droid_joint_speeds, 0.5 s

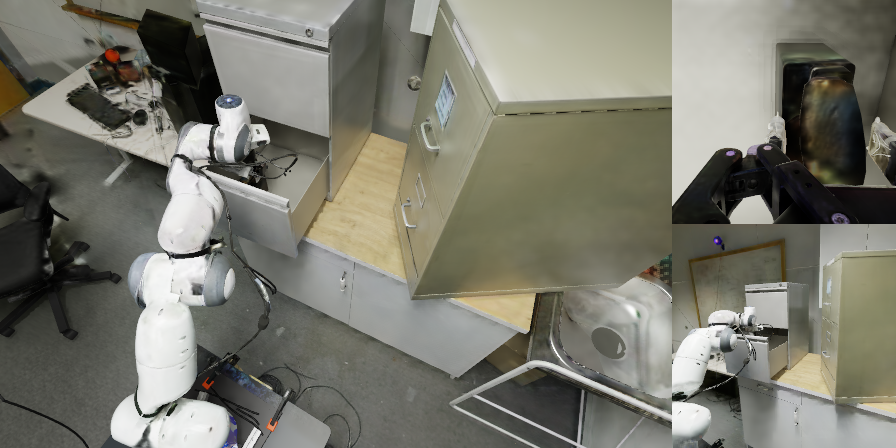R joints 22 38 3 -60 1 106 18, 698 332 183, 10 12 -99, -12 99 10, 60. Camera 108 -355 1104, 50 28 -82, 50 -87 0

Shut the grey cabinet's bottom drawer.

[0.03, -0.26, -0.01, -0.14, -0.04, 0.02, 0.05, 0.28]
